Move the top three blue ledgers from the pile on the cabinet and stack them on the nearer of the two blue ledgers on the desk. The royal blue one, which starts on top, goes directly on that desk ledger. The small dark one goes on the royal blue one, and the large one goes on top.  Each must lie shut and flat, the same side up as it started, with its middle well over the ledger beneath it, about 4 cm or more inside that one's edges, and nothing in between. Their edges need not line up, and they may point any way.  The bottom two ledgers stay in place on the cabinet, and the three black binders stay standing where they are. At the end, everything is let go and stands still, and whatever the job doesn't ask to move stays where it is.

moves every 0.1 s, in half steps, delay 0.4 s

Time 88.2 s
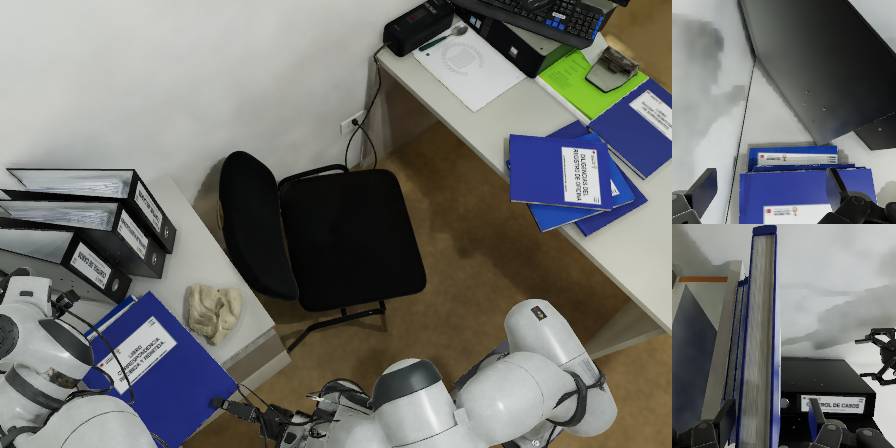C567 R429830275405500533500400501063e536717255 L351780313472591530574500568089e456681223

R467524509
R474524506
R479524504
R485524503
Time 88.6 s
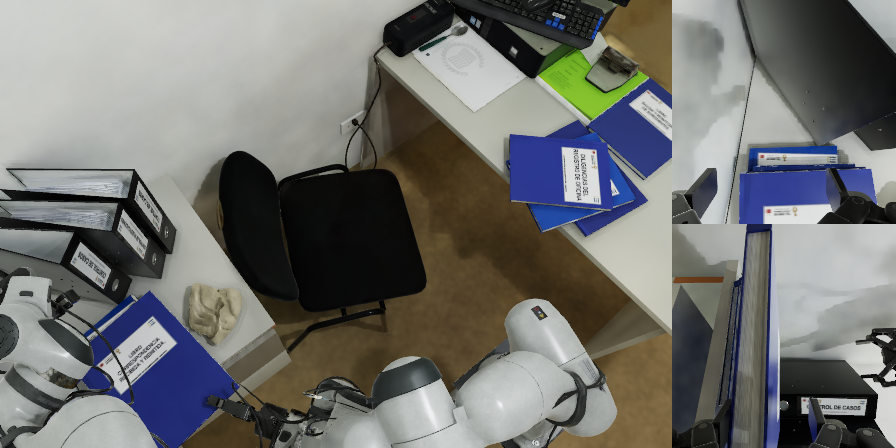C567 R427829276405500533500400501063e535718256 L351780313472591530574500568089e456681223

R487524502
R487522502
R487520502
R490514501
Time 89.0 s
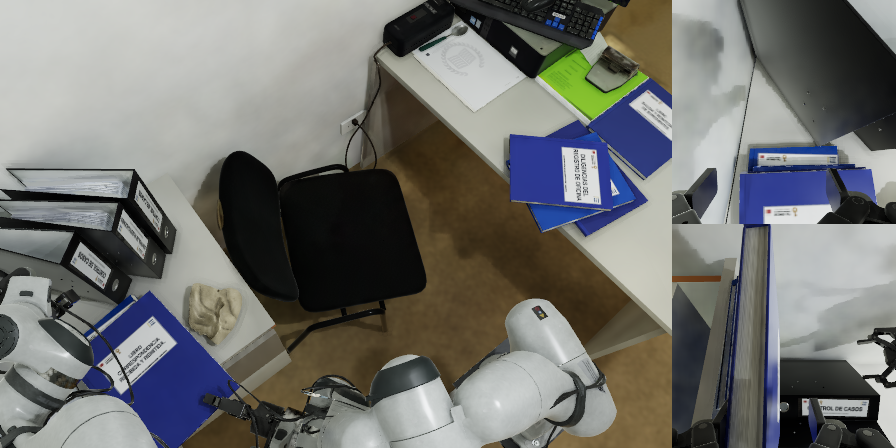C567 R425829277405500533500400502063e534718256 L351779313472591530574500568089e456681223

R496508500
hold
hold
R503496499
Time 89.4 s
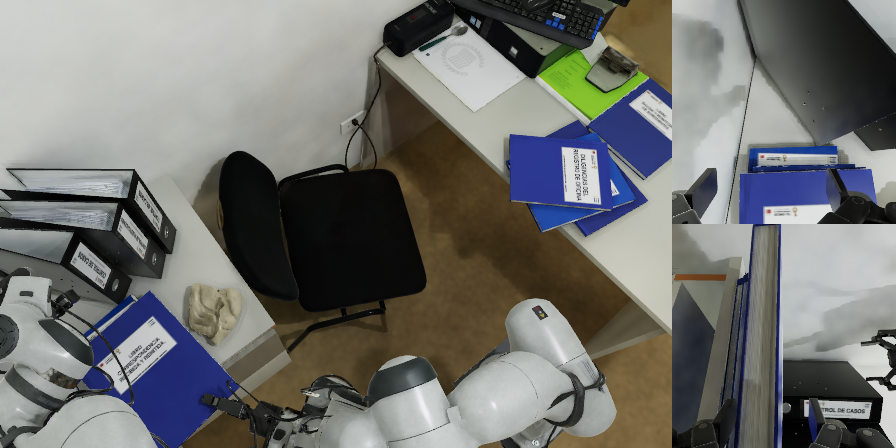C567 R423832277405500533500400500063e533721256 L351780313472591530574500568089e456681223

R503496499
R503496499498500499460
R503496499498500499460
R503496499498500499460
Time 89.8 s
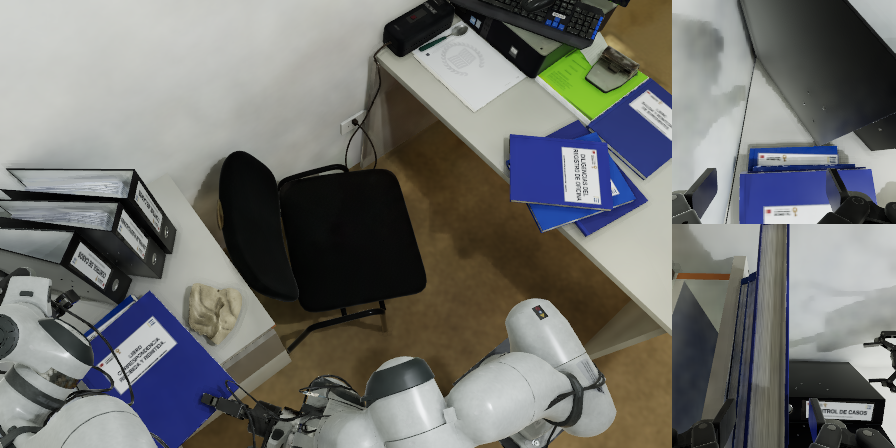C567 R423833277405500533500400500063e533722256 L351780313472591530574500568089e456681223

R503494499500500500460
R503494499500500500466
R503492499500500500471
R503492499500500500471
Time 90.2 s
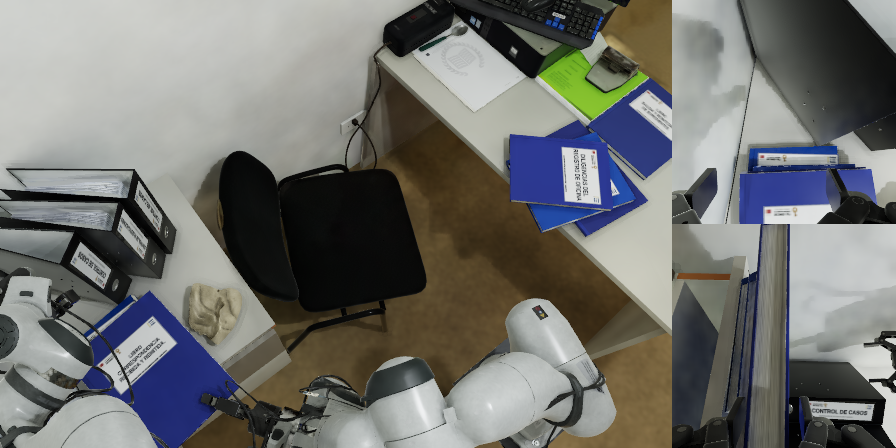C567 R423833277405500533500400500041e533722256 L351780313472591530574500568089e456681223

R503492499500500500471
R503492499
R503492499
R503492499
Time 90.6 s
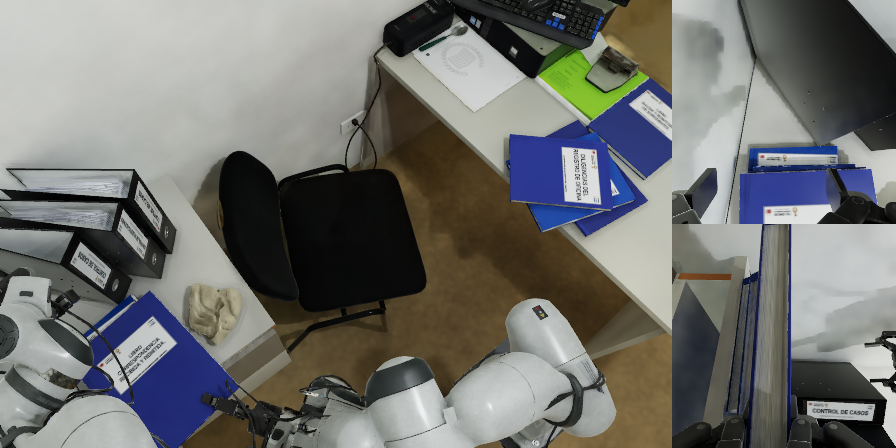C567 R423833277405501533499400500028e533722256 L351780313472591530574500568089e456681223

R503494499
R503494499
R503494499
R504480497503500504490
R504466497503500506490
R505448496507500508490
R506428494508500511490
R509404491508500511490
R510382490509500512490
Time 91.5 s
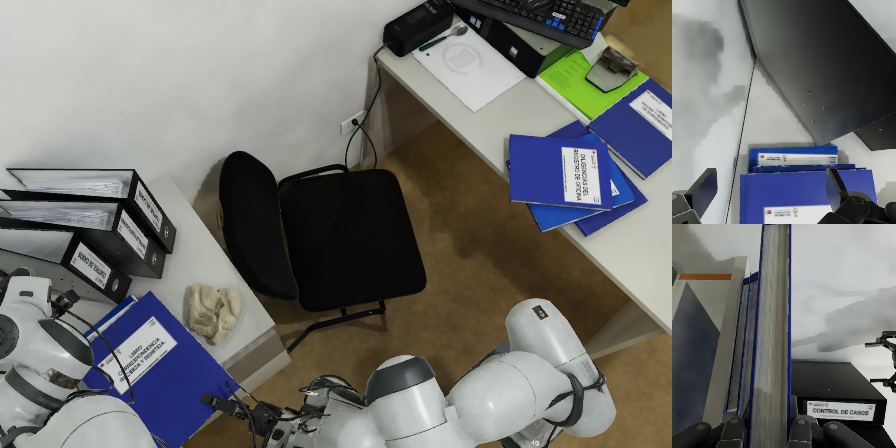C567 R423833277405501533499400500028e533721257 L351780313472591530574500568089e456681223

R513362489507500513490
R514346487506502515490
R511330488506502517490
R504354493508502518490
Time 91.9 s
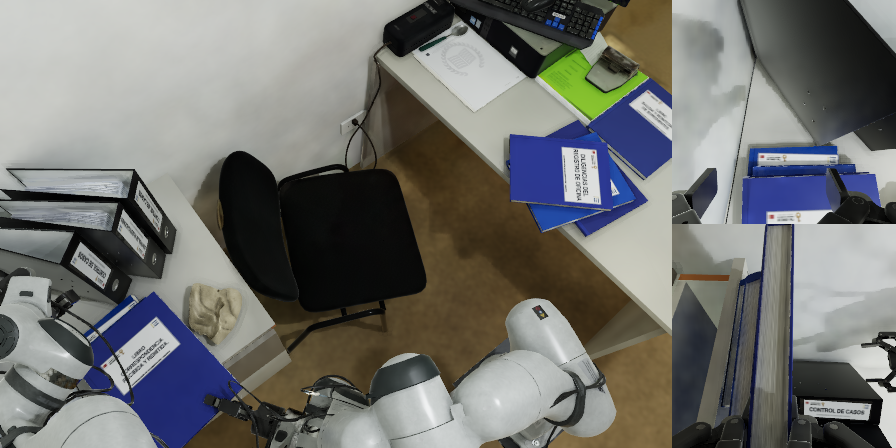C567 R426830276405502532497400499029e535717257 L351780313472591530574500568089e456681223

R505352496508504518490
R497382501508504518490
R490406506506504517490
R483422506505504519490
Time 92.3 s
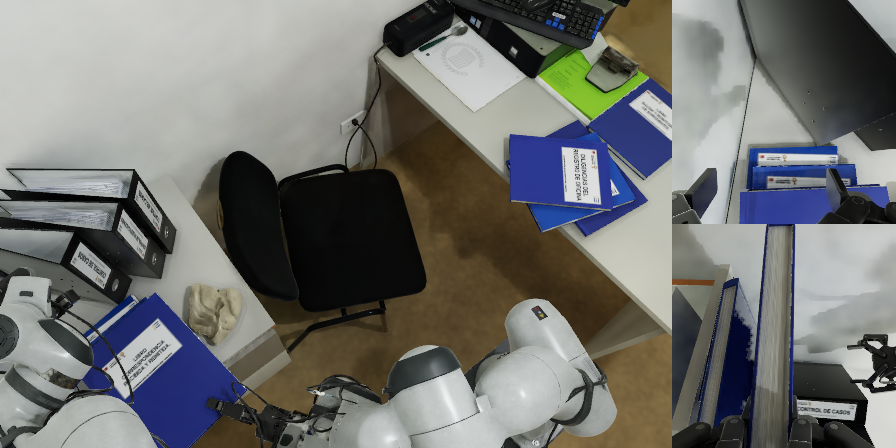C567 R430818273405504531495400500029e541706258 L351780313472591530574500568089e456681223

R477432508505504519490
R474434506507504520490
R472432505507504520490
R472434505507504520490
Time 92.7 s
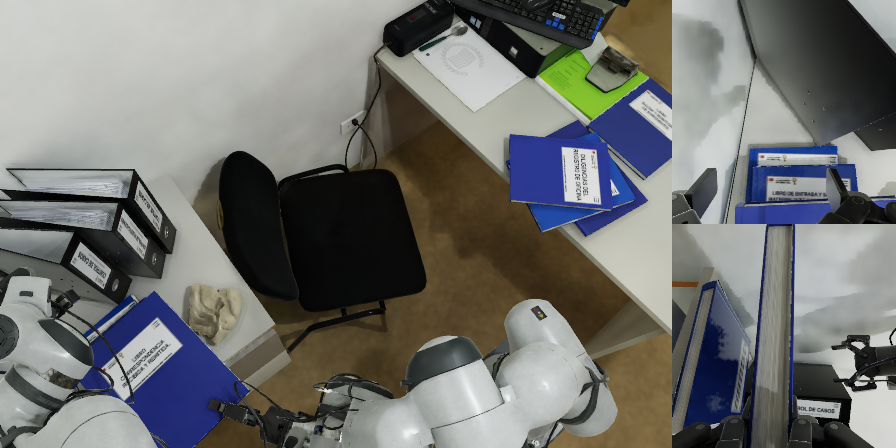C567 R433810272405505531495400499029e547699260 L351780313472591530574500568089e456681223

R476446503505504516490
R486466501501504510490
R495490502
R501506503
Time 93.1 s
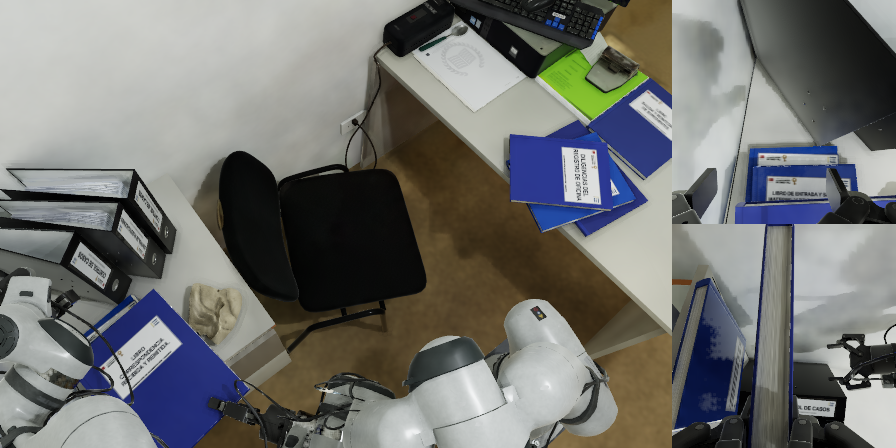C567 R432807273405501531498400498030e547698260 L351780313472591530574500568089e456681223

R503512504
R503512502
R502512501
R502512501
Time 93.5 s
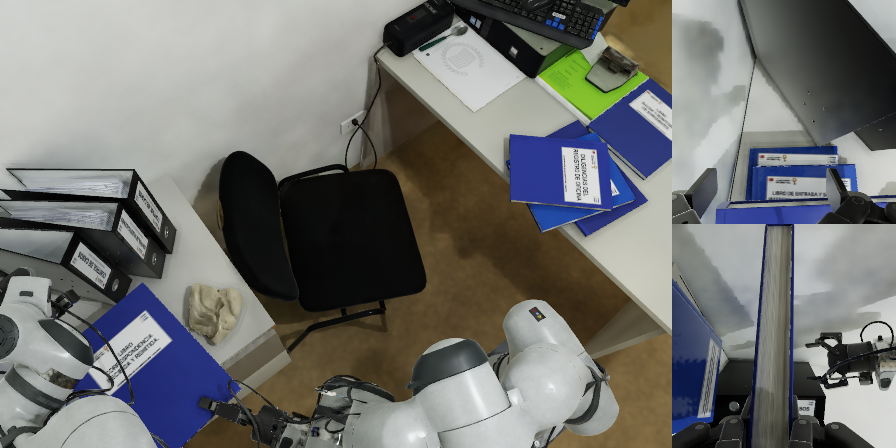C567 R429800273406495533504400497030e548697259 L351780313472591530574500568089e456681223

R502512501
R500510500
R498506499
hold
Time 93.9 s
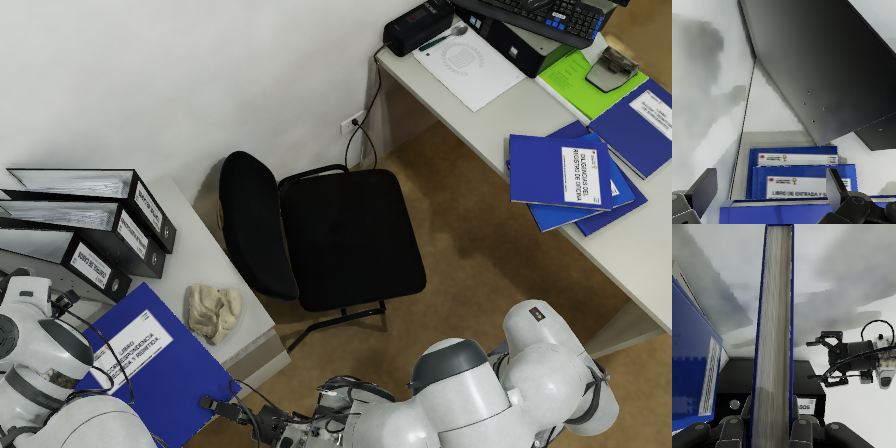C567 R430800273406495533504400497030e548697259 L351780313472591530574500568089e456681223

hold
hold
R497498498
R525498509500506500490
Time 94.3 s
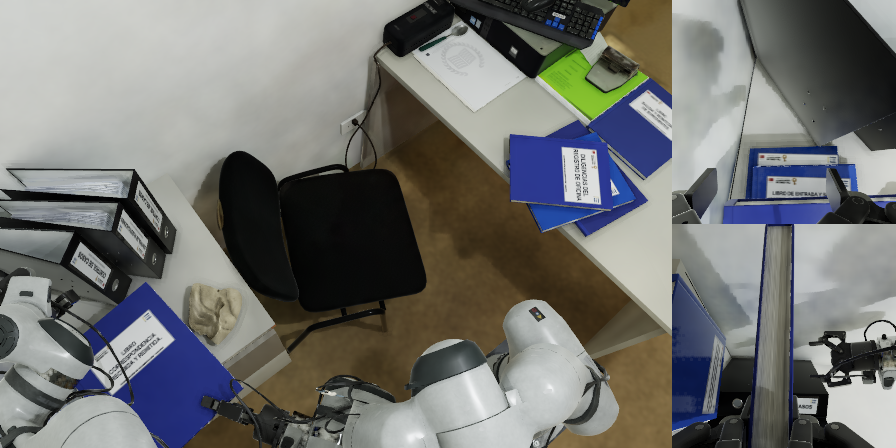C567 R430802273406496533503400496030e548698259 L351780313472591530574500568089e456681223

R554498518500514500490
R583498528500520500490
R580494524502518501490
R590486527503518502490
R593476531503518502490
R599470539503522502490
R585470533503516502490
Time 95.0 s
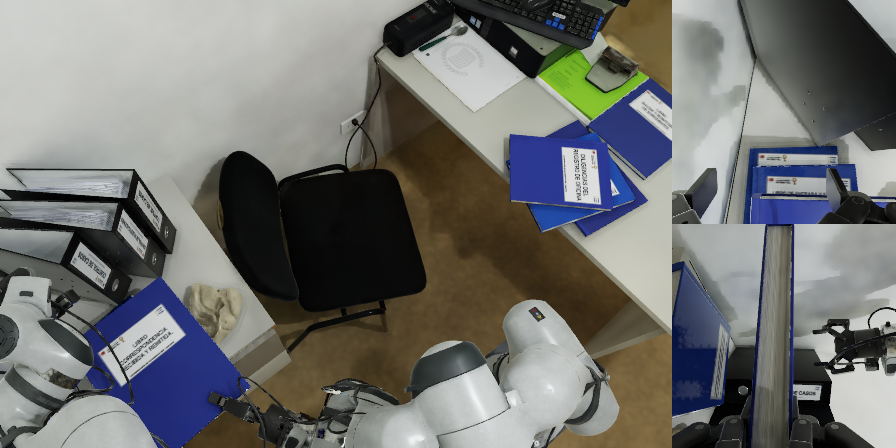C567 R436805277409497541502400498030e549698258 L351780313472591530574500568089e456681223

R586470539503518502490
R586470543503518502490
R594472550503522502490
R579472539503516502490
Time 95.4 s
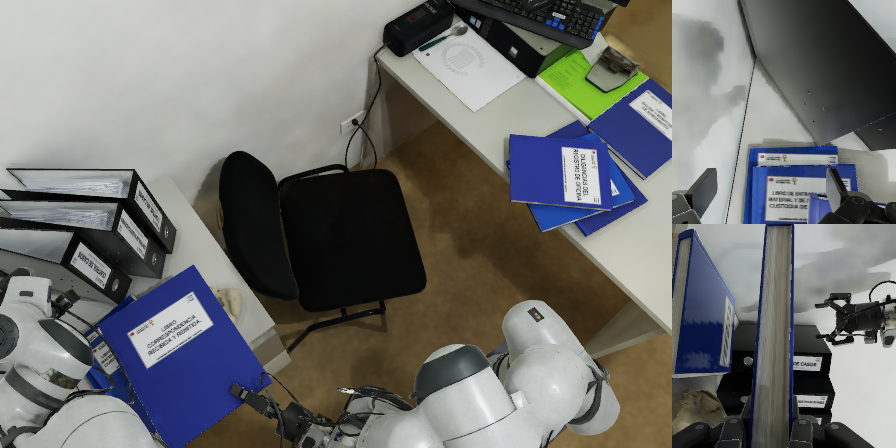C567 R448805282413497550502400497030e551696257 L351780313472591530574500568089e456681223

R580472545503516504490
R580470549503516504490
R586470559502520505490
R574470548502516505490
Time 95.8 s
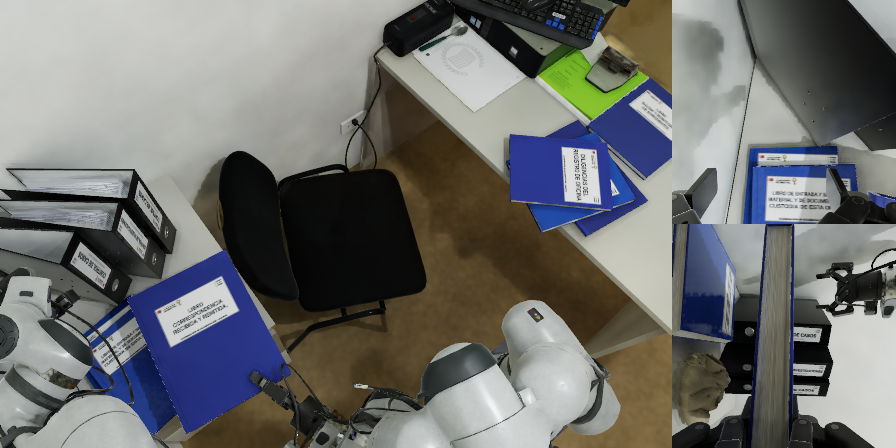C567 R456805288418497558501400497030e552694257 L351780313472591530574500568089e456681223

R573472554502516505490
R572472560502516505490
R578472571502520505490
R565472564503518504490
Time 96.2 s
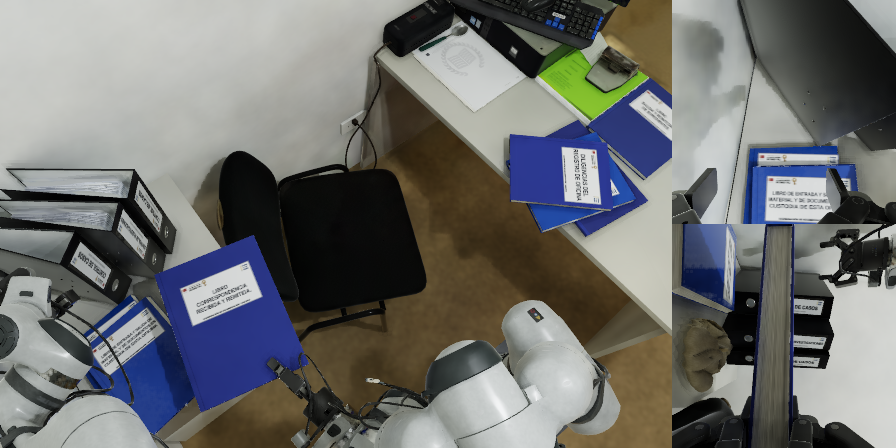C567 R466805295424497565500400496030e554693258 L351780313472591530574500568089e456681223

R566470571503518504490
R567470576503518504490
R571468585502520505490
R562470573502518505490
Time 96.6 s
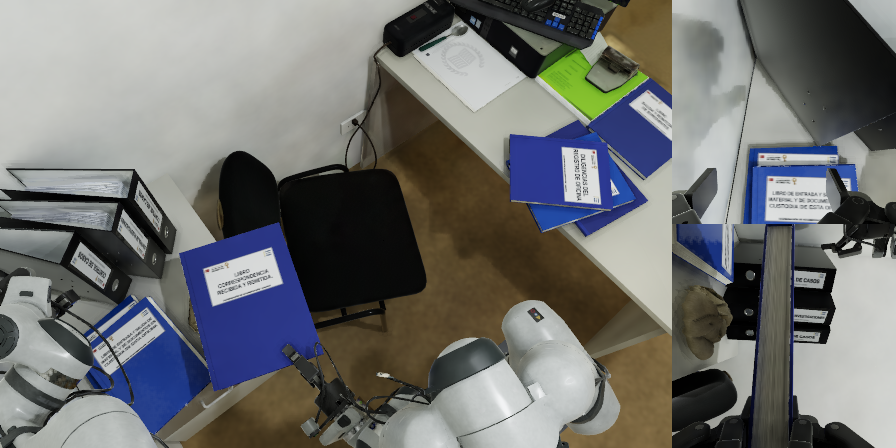C567 R474805303431497572500400496030e555692259 L351780313472591530574500568089e456681223

R565470577502518505490
R566470578502520505490
R570470585503522504490
R561472571503518504490
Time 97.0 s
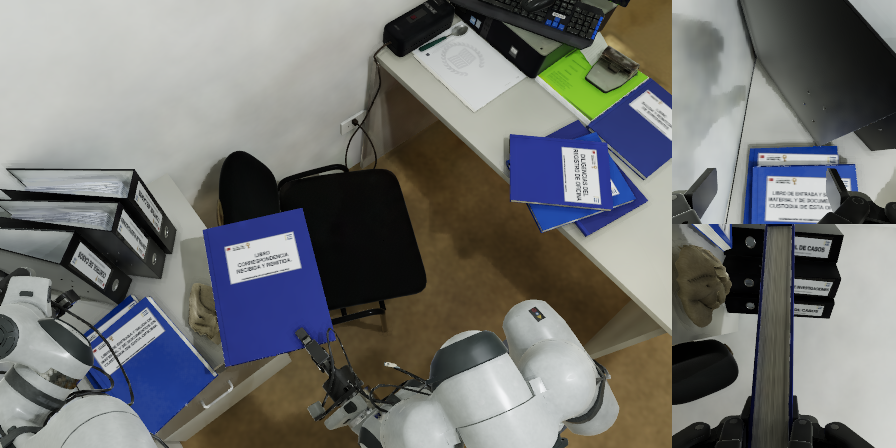C567 R481805312437497578499400496030e555691261 L351780313472591530574500568089e456681223

R564472574503518504490
R566474578503520504490
R571474585503522504490
R563476572501518503490
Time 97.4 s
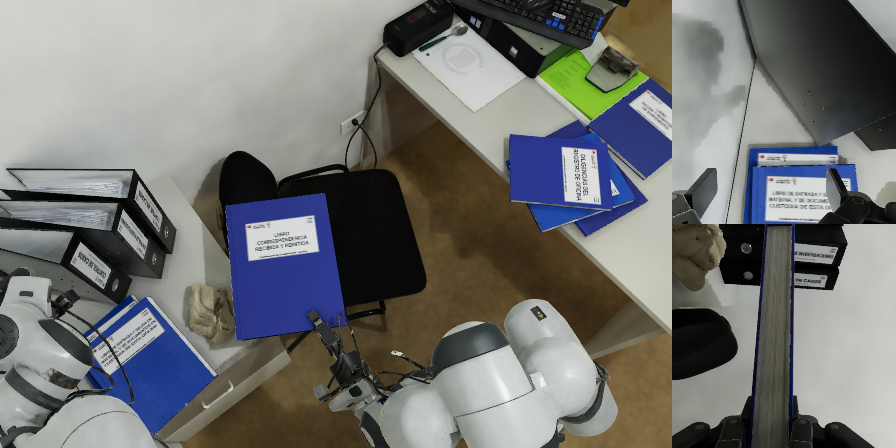C567 R488805323445497583499400496030e554690264 L351780313472591530574500568089e456681223

R569478573500520504490
R574478573500520504490
R581480577500524504490
R571480562501520503490
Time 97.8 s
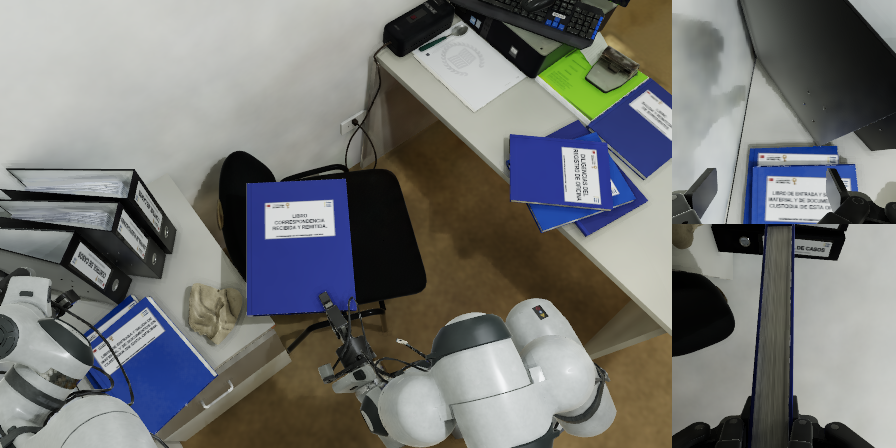C567 R494804333453496588498400495030e553690267 L351780313472591530574500568089e456681223

R578482562501522503490
R586482559501522503490
R596482562501524503490
R584482551501520503490
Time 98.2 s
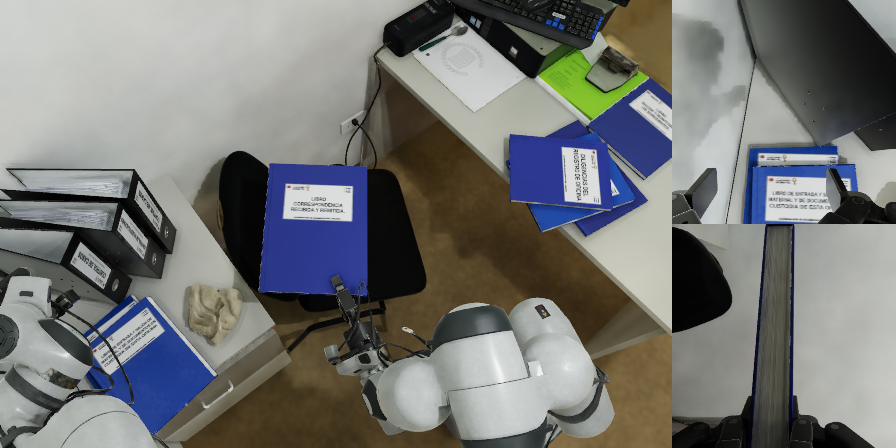C567 R502804343461496592498400495030e553690270 L351780313472591530574500568089e456681223

R590482548501522503490
R596482546501522503490
R606484548501526503490
R592482540501522503490
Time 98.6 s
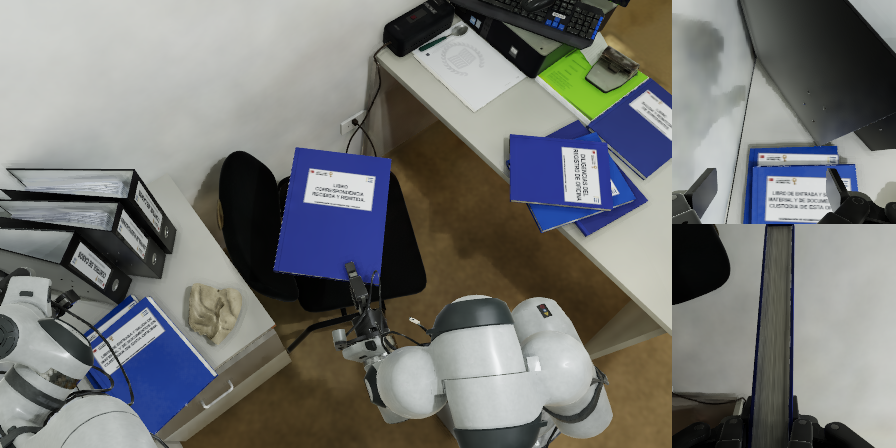C567 R511805351470496595498400495030e552690273 L351780313472591530574500568089e456681223

R598482541503522504490
R602482538503524504490
R612482542503526504490
R598482534503522502490
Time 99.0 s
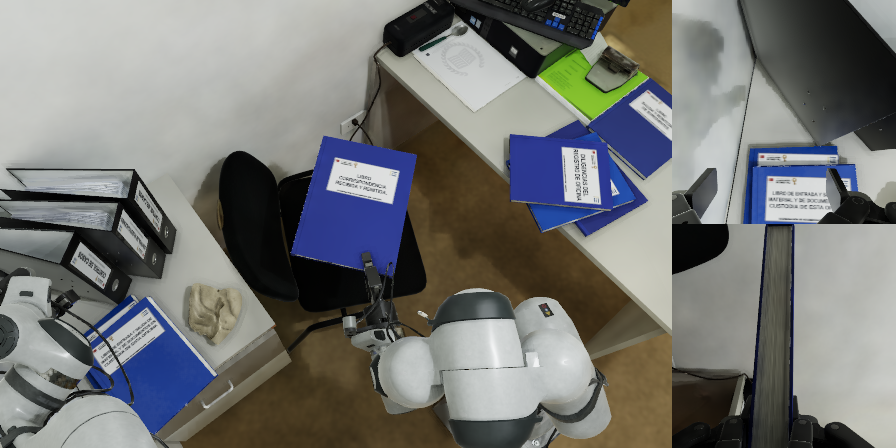C567 R521805357480497598497400496030e552690275 L351780313472591530574500568089e456681223

R602484531503522502490
R606484531503522502490
R615484532503526502490
R602484527503522502490
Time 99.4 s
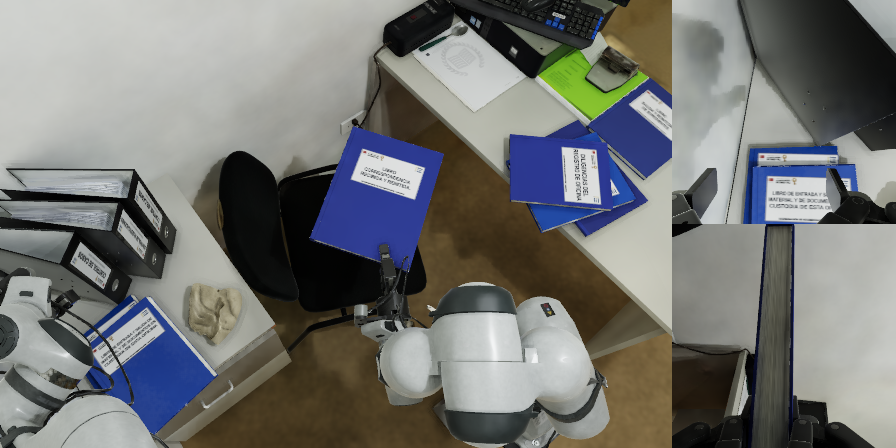C567 R532806363490497599497400497030e551689277 L351780313472591530574500568089e456681223

R606484527503524502490
R612484525504524500490
R621484526506526501490
R606482523506522501490
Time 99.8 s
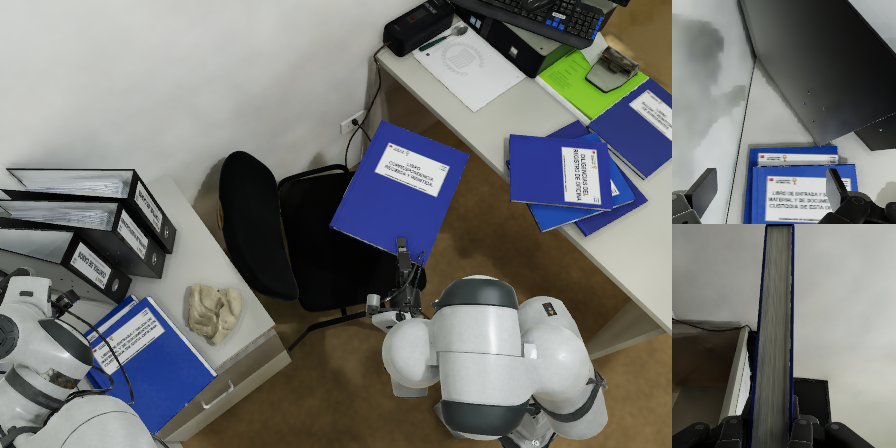C567 R543806367500497600497400497030e551689280 L351780313472591530574500568089e456681223

R609484522506522501490
R614484522507524499490
R623486522507526499490
R609486517507522499490
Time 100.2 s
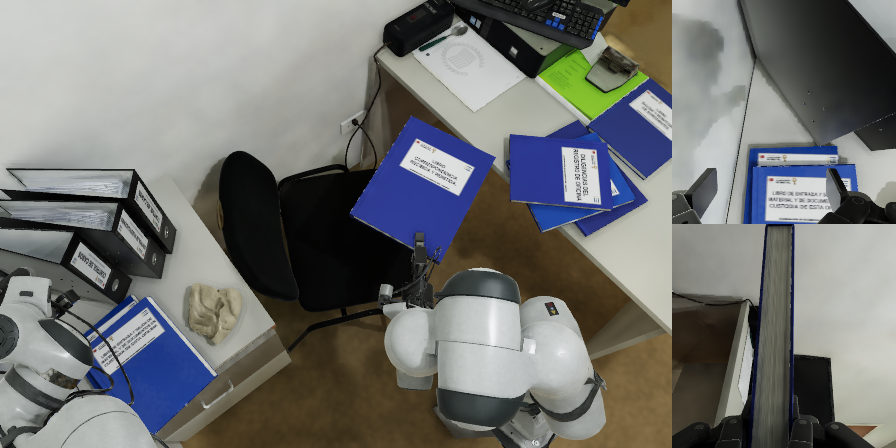C567 R555807370510498599497400498030e551689283 L351780313472591530574500568089e456681223

R613486519508522498490
R617488519508524498490
R624488523508524498490
R608488519509522496490
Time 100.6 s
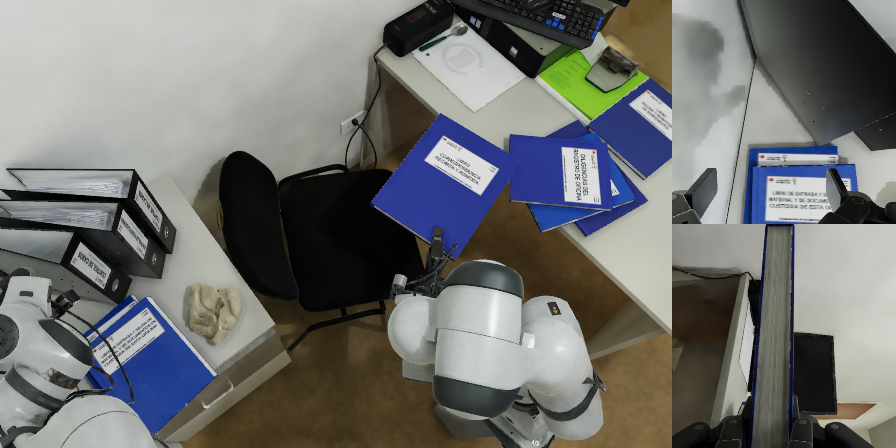C567 R566807373520499598498400499030e551689286 L351780313472591530574500568089e456681223

R612488521507522495490
R613488524507522495490
R621488526507522495490
R606486523507518495490
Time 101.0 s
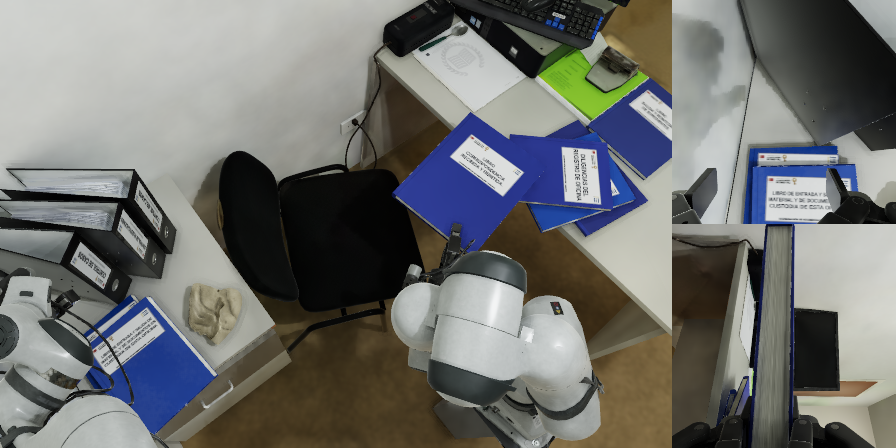C567 R578807376530499595498400500030e551689290 L351780313472591530574500568089e456681223

R607486525507518495490
R610486529507518495490
R617486533507520495490
R601486529508516493490
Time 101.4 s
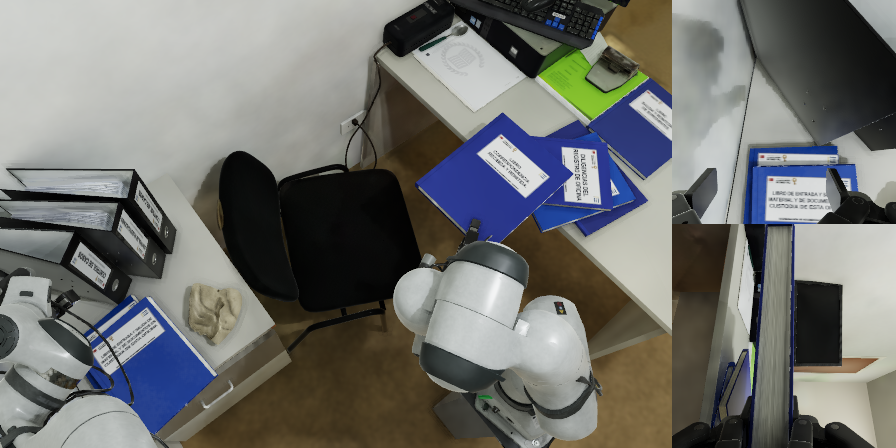C567 R592808379542500591498400500030e551690295 L351780313472591530574500568089e456681223

R603486532508518493490
R602486538508518493490
R607488546508520493490
R592486540507516492490
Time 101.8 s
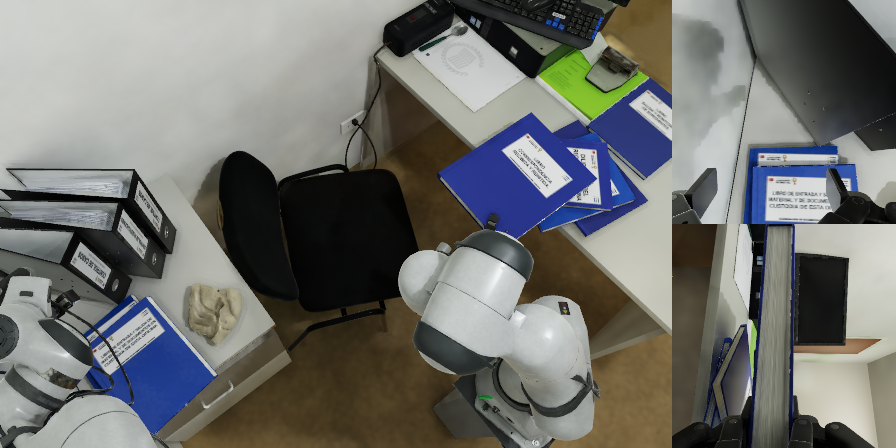C567 R603808382550500587499400501030e551691299 L351780313472591530574500568089e456681223

R594498541507518492490
R596510542508516490490e455570553
R588514540508514490490e450576552
R580528537506510490490
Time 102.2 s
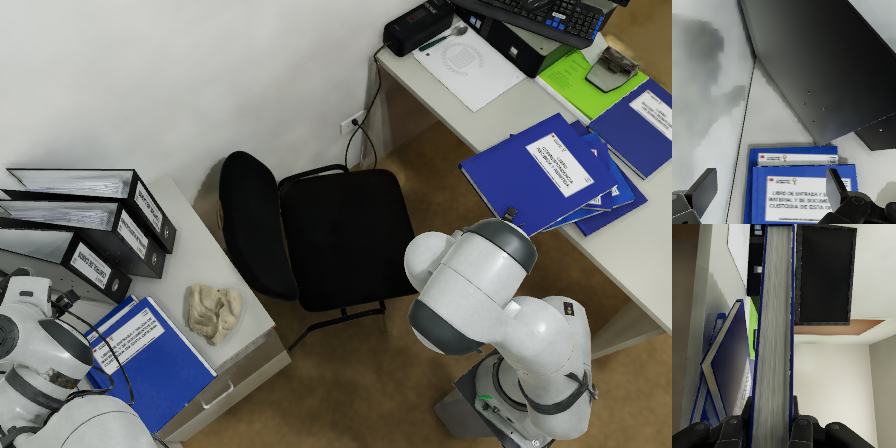C567 R614808387558500582499400501030e552693306 L351780313472591530574500568089e456681223

R570534534508508490490
R559536530508504490490
R549532523508502490490
R541528513505500491490
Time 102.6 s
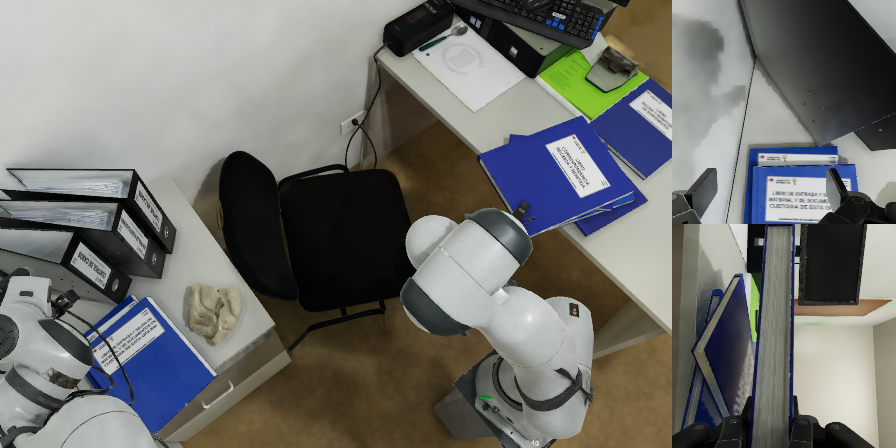C567 R623811391565501576500400501030e550697312 L351780313472591530574500568089e456681223

R537520507504500493490
R536514502505500496490
R535510499
R534514496
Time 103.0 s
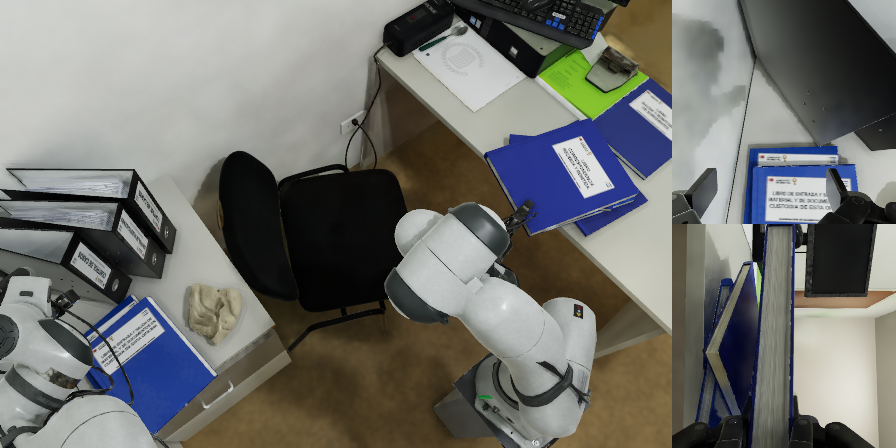C567 R628818395568501573500400501030e545706318 L351780313472591530574500568089e456681223

R532516495503502499490
R532520495
R533516493
R532512492
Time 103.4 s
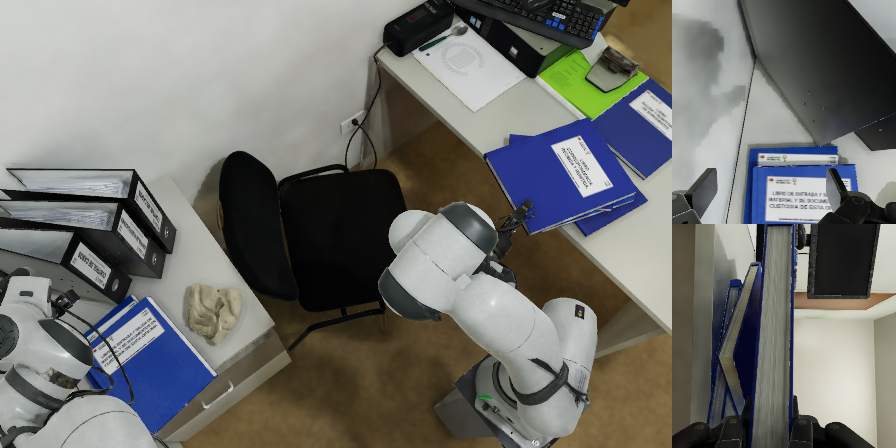C567 R629821397567500574499400501030e543711321 L351780313472591530574500568089e456681223

R533510491
R531508490
R531506490
R531506490
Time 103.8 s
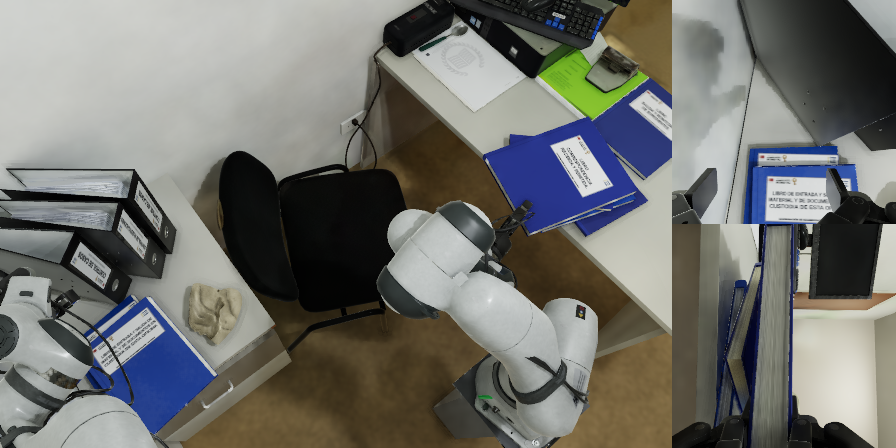C567 R629823397567500574499400501029e543713322 L351780313472591530574500568089e456681223

R529506489
R526504490
R518502492
R509500496
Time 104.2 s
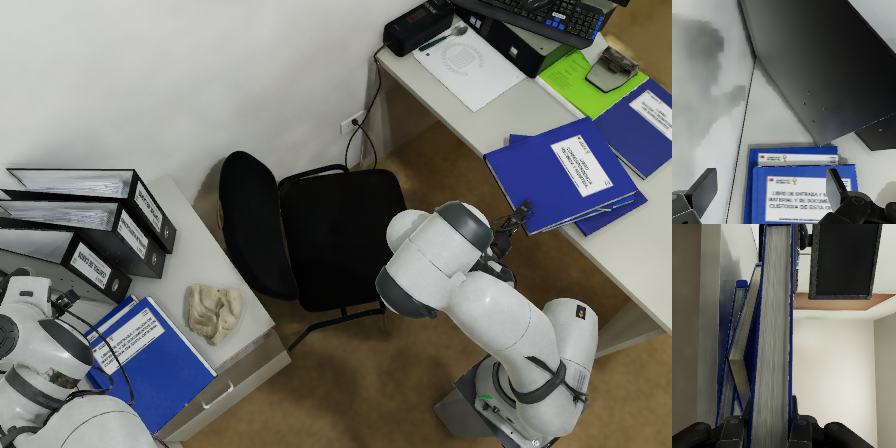C567 R630823397567500574499400500029e542714322 L351780313472591530574500568089e456681223

hold
hold
hold
R497498501498500503528
